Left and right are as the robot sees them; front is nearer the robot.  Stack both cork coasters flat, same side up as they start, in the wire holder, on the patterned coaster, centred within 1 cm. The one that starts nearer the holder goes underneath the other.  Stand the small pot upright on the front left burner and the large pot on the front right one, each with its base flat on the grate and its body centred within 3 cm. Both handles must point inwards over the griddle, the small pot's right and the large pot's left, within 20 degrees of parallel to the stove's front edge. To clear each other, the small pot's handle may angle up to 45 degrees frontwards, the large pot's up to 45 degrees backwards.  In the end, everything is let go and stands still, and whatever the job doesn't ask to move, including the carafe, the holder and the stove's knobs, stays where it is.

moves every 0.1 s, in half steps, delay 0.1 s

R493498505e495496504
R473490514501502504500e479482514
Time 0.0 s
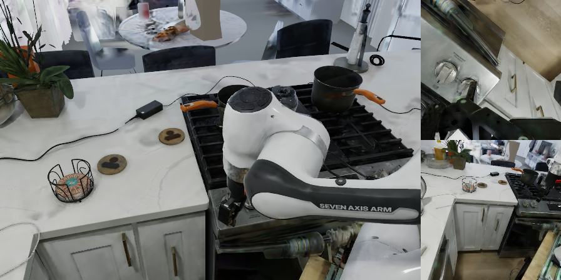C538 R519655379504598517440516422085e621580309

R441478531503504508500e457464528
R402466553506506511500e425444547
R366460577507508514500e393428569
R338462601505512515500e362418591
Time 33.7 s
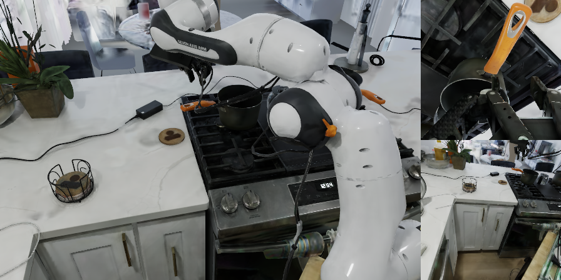C538 R490631494521595524419503559042e551587387

R532576514534532471521
R532576514535532473512
R531574515535532473500
R527570516533526478500
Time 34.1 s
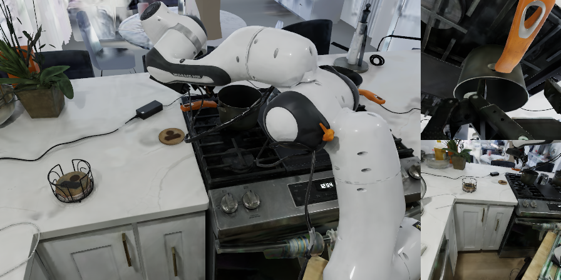C538 R495642496541585534431505572066e549586385

R517566517526522483500
R506554517519514489500
R498546518513508495500
R493540517509504501500
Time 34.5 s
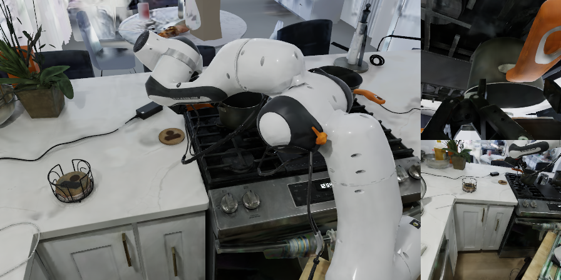C538 R501651497554575538439503580066e546587384

R491534516506502504500
R488532515
R486526514
R485526512
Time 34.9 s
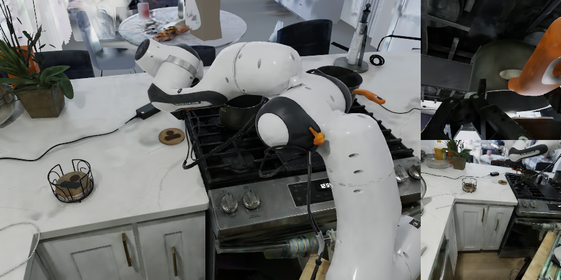C538 R502655498555574538441502581066e546588385

R486528514
R486530514
R486530514
R484524514
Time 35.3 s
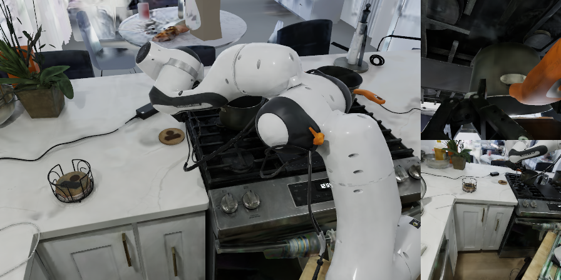C538 R502657498556574539441502581066e546588385

R484518514
R483514512
R483512512
R483512512
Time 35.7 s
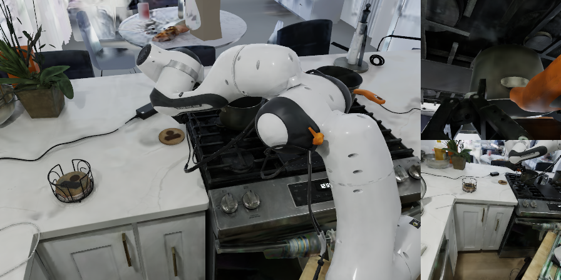C538 R502658498555574539441502581066e546588385

R485512512
R488510508
R492504507
R493502505
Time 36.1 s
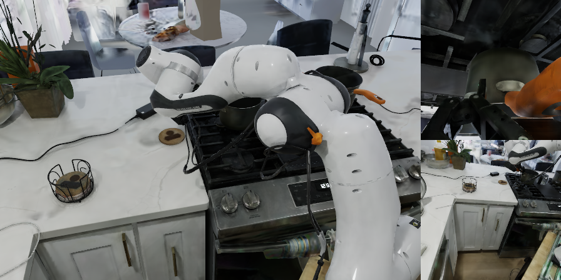C538 R501659499554574540440500580066e545589386

R495500504
R496502501
hold
hold
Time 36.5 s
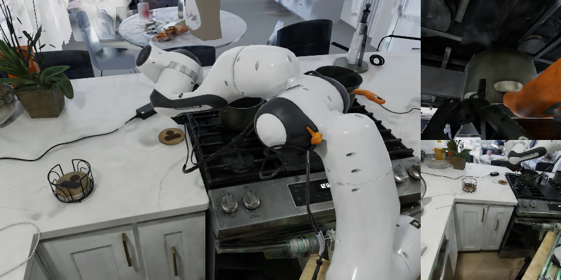C538 R500659500554574540441500580066e545589386

hold
hold
hold
hold
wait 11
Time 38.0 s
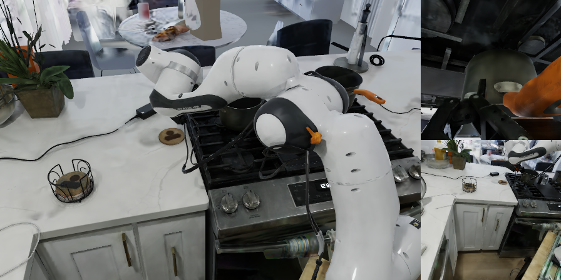C538 R500660500554574540441500580066e545590386

R500498500499500498460
R500498500499500498460
R500498500500498500460
R498498501500498500460
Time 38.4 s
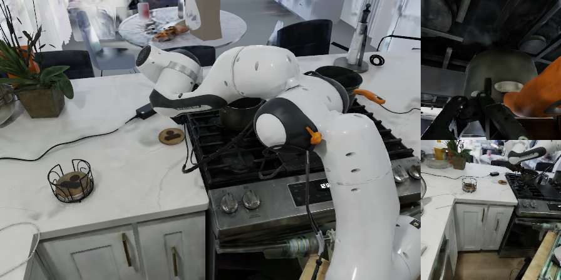C538 R501660500554574539441500581050e545590386

R498498501500498500460
R498498501500498500464
R498498501500498500472
R496498501500498500474
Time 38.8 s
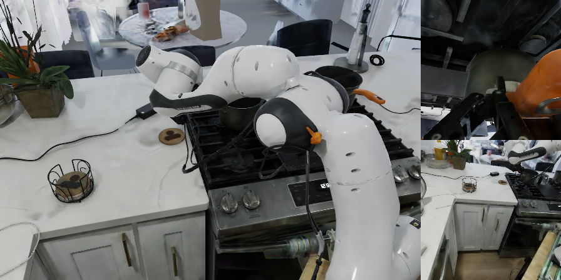C538 R501660499554574539441500581027e545590386

R496488501500498500474
R496480501501498497474
R496460501503498497490
R499440503504500494490
R501430504506500494490
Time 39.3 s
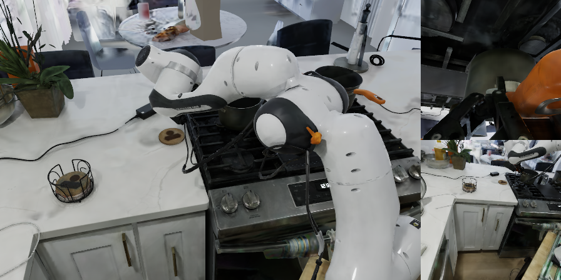C538 R500659499554574540440501580027e545590386

R503426503506500494490
R505438502506500494490
R507452502506500494490
R509460501504500494490
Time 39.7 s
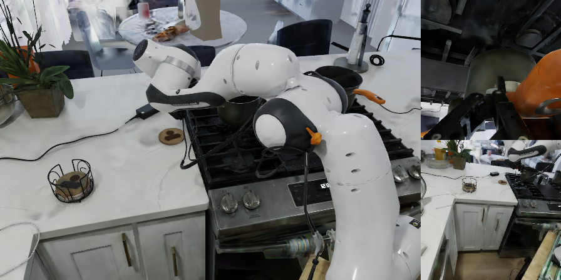C538 R499654500554574540440500580027e545590386

R511464500504500494490
R511464500504502494490
R511464500504502494490
R508468499504500494490
